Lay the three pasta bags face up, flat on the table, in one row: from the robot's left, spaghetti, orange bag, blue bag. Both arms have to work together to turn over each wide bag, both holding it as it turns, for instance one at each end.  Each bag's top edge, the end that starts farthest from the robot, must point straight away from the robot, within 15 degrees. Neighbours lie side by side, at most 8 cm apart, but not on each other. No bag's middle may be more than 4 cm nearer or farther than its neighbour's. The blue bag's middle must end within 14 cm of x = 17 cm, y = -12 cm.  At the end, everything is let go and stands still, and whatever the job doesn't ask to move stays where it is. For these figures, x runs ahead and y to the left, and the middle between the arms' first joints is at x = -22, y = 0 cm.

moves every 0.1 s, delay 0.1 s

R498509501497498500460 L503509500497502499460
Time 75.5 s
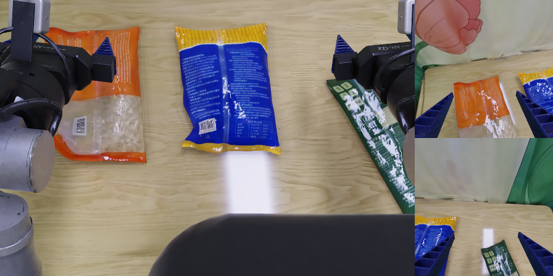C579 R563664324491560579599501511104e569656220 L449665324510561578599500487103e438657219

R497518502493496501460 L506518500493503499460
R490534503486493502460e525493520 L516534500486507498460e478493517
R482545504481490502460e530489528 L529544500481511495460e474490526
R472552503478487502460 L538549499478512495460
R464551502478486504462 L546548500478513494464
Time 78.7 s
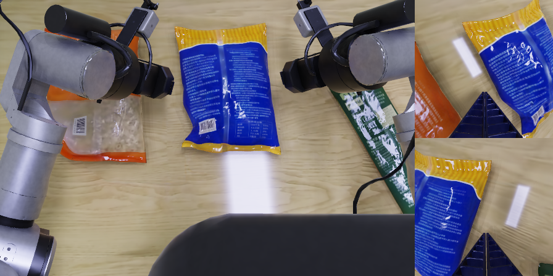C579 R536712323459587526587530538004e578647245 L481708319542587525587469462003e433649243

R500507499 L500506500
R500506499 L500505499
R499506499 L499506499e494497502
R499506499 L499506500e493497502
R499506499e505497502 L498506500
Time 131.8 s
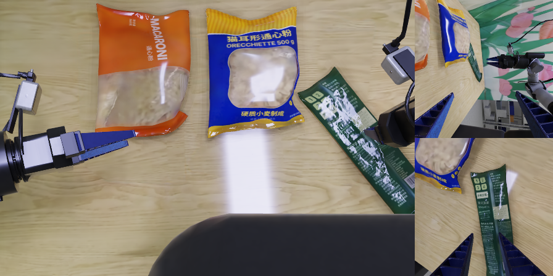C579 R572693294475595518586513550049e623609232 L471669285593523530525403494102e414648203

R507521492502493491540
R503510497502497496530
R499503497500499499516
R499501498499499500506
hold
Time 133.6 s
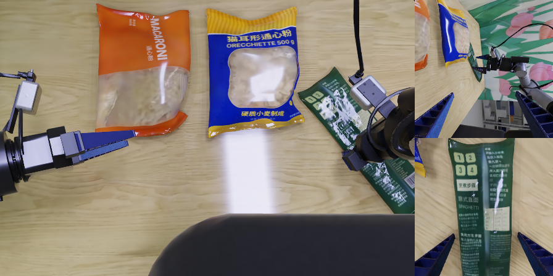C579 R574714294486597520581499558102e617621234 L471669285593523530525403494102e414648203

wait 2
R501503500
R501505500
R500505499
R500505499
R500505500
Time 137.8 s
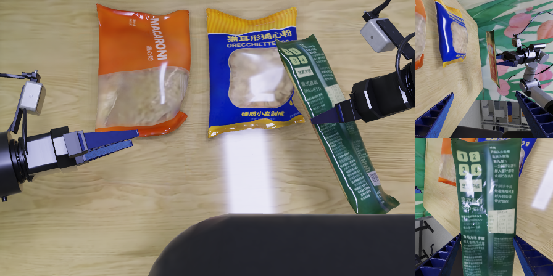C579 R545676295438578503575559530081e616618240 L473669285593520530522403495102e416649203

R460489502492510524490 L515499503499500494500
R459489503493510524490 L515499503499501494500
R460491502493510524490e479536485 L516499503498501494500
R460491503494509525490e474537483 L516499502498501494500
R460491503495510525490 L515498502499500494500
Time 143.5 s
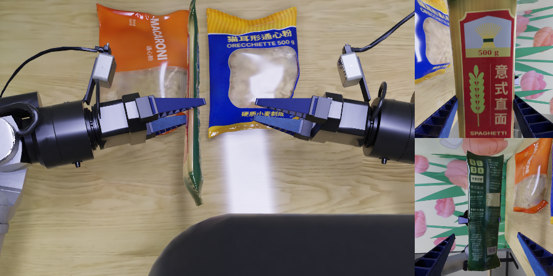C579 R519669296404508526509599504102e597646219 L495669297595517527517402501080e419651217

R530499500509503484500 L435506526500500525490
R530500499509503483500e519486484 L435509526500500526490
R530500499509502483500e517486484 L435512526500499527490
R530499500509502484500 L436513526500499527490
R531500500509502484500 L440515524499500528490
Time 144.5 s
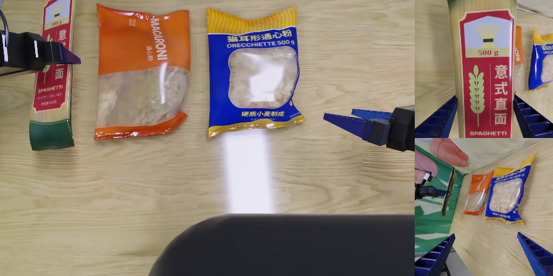C579 R551670295426552543565571527102e616628204 L436686320537589527592461501080e398627240

R527500499507500484500 L480531508499501527490
R525500499506500485500 L487533507499501523490
R516499499504500490500e502495492 L493537503499501514490
R509499500503500495500e499500495 L494539502500500507490
R503499500 L494534502500500504490
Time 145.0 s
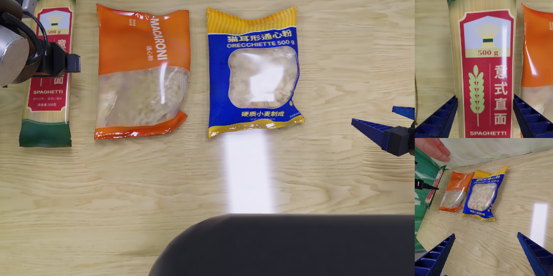C579 R563670294441564548580550532102e619622199 L429703323502596527600498500080e404628247

L495529500
L495518501
L496512501
L496506501501500501518
L496503501501500501518
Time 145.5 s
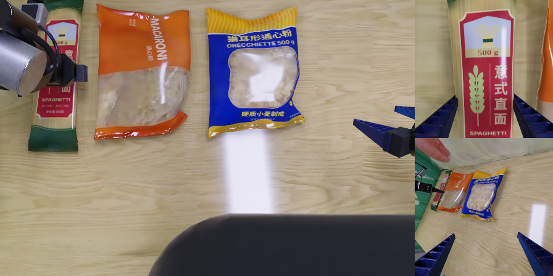C579 R563670294441564549581549532102e619622199 L429714323500596526600500500081e407632247

L496495500501500501515
L495489498
L495474493
L495463489
L497457483504500499500e479492477
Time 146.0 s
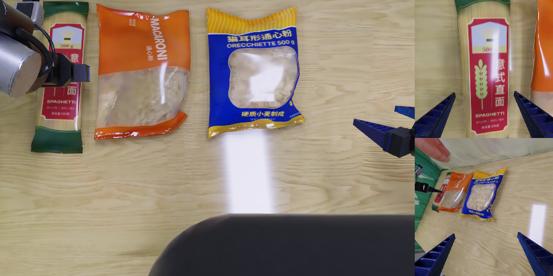C579 R563670294441564549581549532102e619622199 L429707321501596527600499500097e404630244

L498456477508500497500e475492464
L498461468512501495500
L498464465515501493500
L498476470511501494500
L497484479508501497500
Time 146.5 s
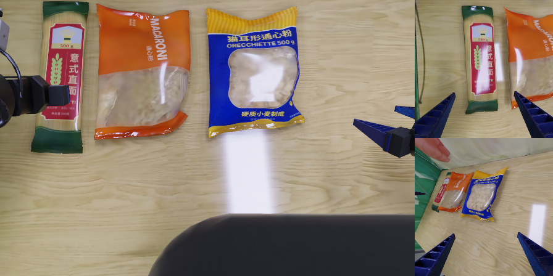C579 R563670294441564549581549533102e619622199 L429687308511590543599489498097e391624224

L497493490504500499500
L496499497
L496500502
L496500501
L496500501
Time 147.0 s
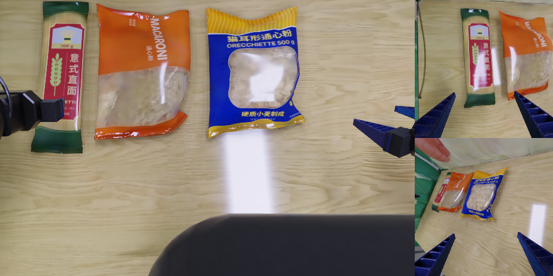C579 R563670294441564549581549533102e619622199 L429684303514587547599486497097e389622215

L496501501
L497501501
L498501500
hold
hold
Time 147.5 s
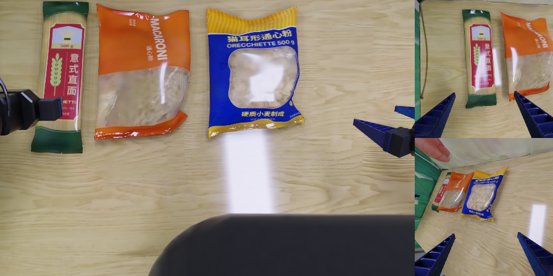C579 R563670294441564549581549533102e619622199 L428683304513587548599487497097e389622216

hold
hold
hold
hold
hold
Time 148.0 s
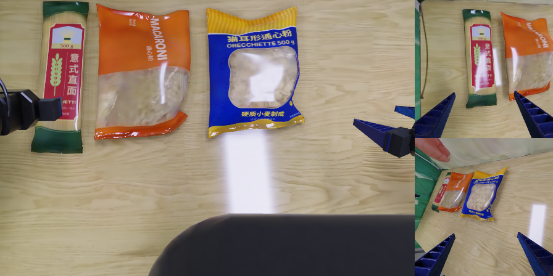C579 R563670294441564549581549533102e619622199 L428684304513587548599487497097e389622216

hold
hold
hold
hold
hold
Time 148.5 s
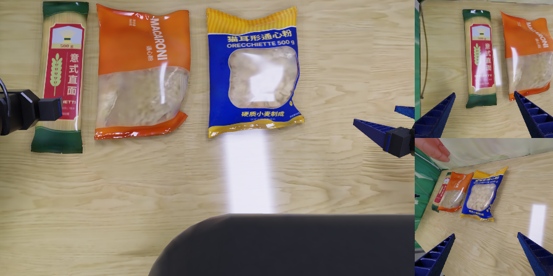C579 R563670294441564549581549533102e619622199 L428684304513587548599487497097e389622216

done
